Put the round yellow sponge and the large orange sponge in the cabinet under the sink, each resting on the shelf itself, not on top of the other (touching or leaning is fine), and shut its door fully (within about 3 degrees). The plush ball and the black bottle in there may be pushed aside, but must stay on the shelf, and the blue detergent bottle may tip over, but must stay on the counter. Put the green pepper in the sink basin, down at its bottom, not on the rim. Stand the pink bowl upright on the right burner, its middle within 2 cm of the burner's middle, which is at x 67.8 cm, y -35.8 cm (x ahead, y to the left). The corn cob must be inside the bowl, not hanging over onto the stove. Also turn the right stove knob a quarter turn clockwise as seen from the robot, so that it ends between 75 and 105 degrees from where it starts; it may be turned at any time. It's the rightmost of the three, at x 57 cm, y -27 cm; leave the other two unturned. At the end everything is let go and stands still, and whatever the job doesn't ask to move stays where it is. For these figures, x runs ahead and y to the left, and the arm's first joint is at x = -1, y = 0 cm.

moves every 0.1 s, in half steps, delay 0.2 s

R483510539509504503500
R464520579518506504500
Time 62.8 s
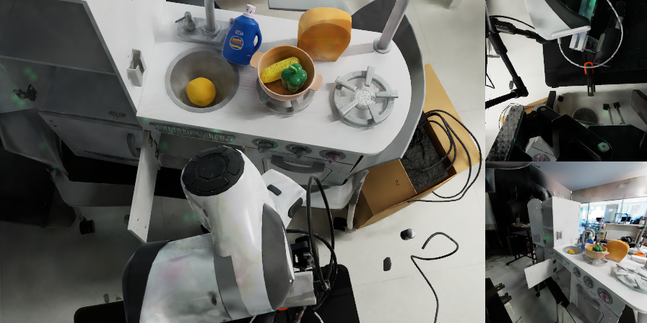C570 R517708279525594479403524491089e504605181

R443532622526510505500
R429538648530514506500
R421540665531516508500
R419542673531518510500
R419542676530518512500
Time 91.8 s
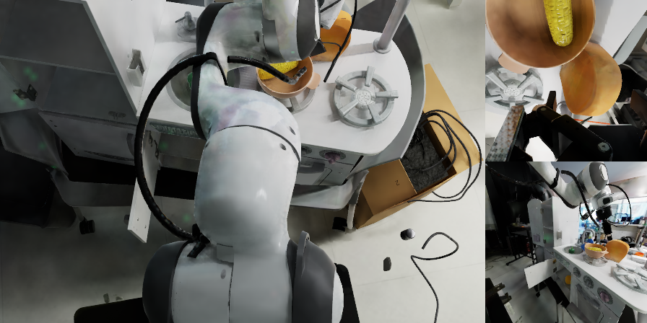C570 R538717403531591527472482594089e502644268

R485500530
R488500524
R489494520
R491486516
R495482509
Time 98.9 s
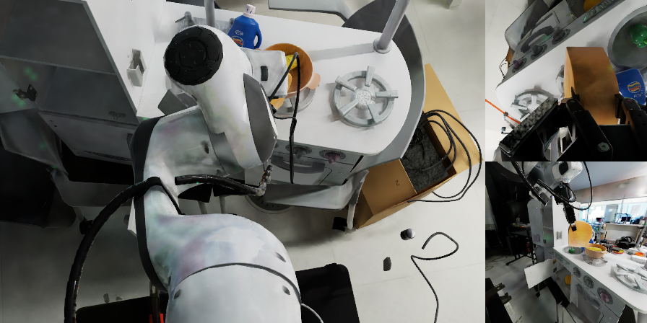C570 R500710351516594531422493563040e501608223

R398636401492460506490
R406644419496462504490
R413652435497464503490
R428664448500464500490
R438670458503464497490
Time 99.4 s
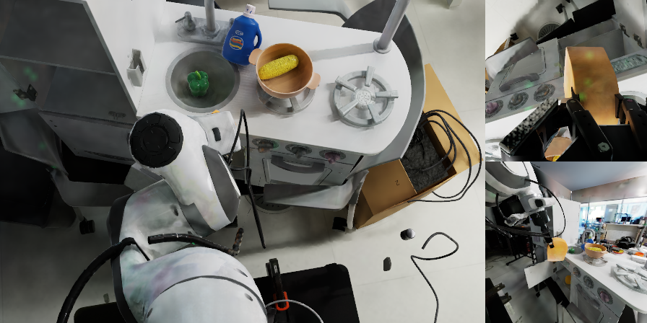C570 R481732339507595531411492545039e497609225

R455668472507468496490
R468660481508472494490
R486644492510478493490
R497630503511480491490
R506616522517484488490
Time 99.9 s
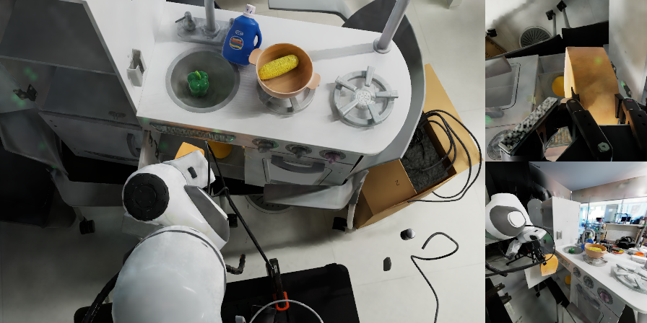C570 R469763333502594535403492524039e484620242

R512608536521484487490
R516594556525488485490
R518582574528492485490
R519562590529496486490
R520544601531498488490
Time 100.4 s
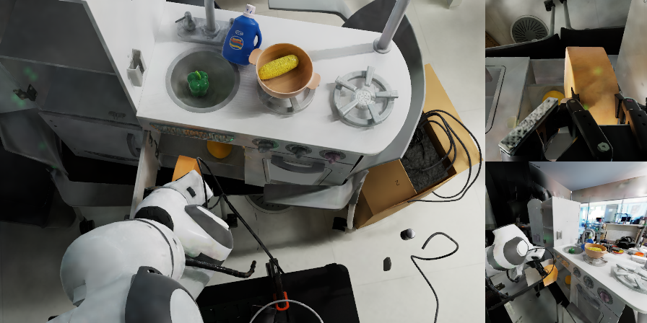C570 R468785337503590544401496514039e464641252

R521524606532500489490
R521508606532500489490
R520496598529500492490
R518488591528502494490
R518480586525502494490
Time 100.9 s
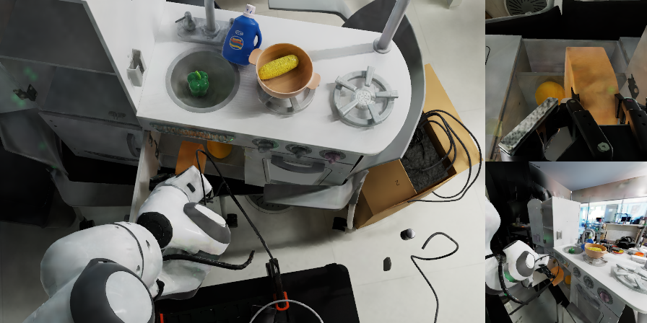C570 R469795352507582557401499513039e451662256

R518476580525504494490
R516474576522504494490
R515474569521504495490e490542499
R515476566520504497490e496536502
R514476563517504497490
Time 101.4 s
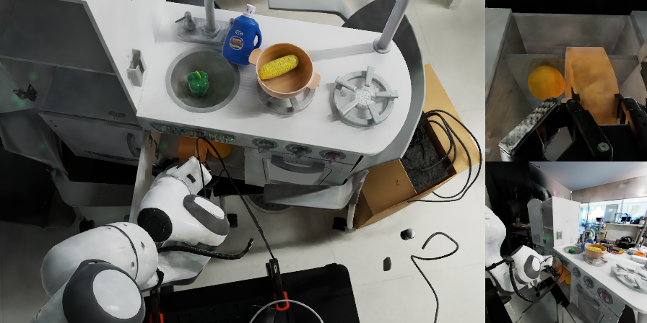C570 R470797363509576565401500514039e448673257

R513482562515502495490
R513490562513502495490
R513492553510502495490
R511492544507500496490
R511492532505500494490
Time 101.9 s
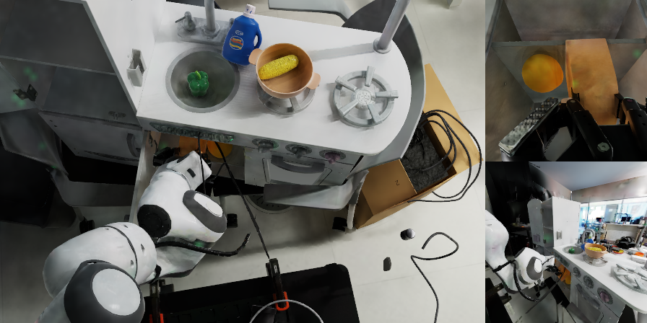C570 R471797370511571569401498517039e448678257

R509492525504500496490
R510492521504500496530
R509492520504500496530
R509492517503502497530
R512486517503502497520
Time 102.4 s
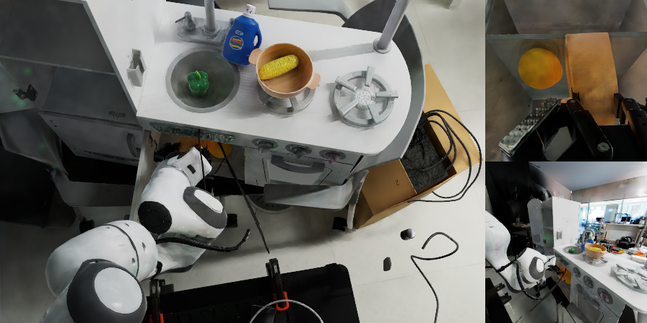C570 R470797372510571570401499516048e448681258

R513478515503502497511
R512476514
R512478508
R506482503
R503488497
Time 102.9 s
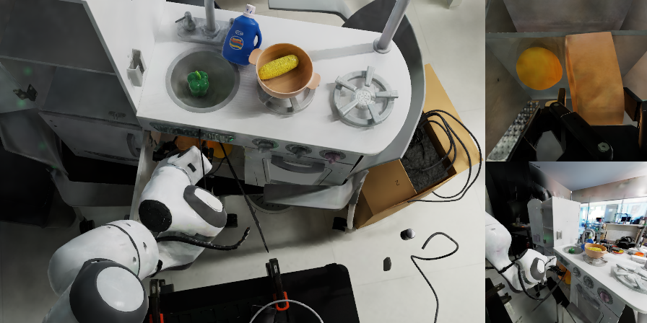C570 R472797374512570571401499517069e449682258

R500492494
R500494492
R500496492
R501500490
R501502490
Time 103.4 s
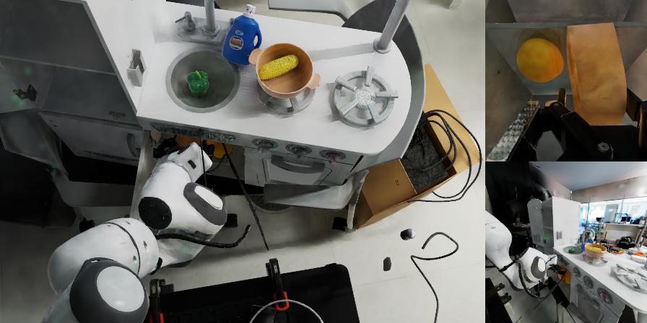C570 R472795375512569571401500517069e449681258

R500502492
R496502493
R496502496
R496500499
hold
